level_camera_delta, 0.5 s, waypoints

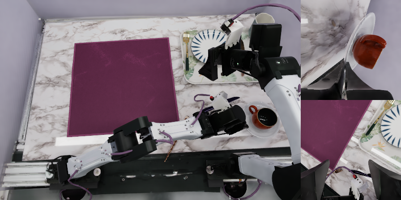R 201 597 360, -56 61 56, 80 22 56, 85. L 361 774 195, 76 56 33, 52 -83 22, 5. Camera 839, -1 93 36, 100 1 0

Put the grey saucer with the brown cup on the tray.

R500500500 L504495501501500496495
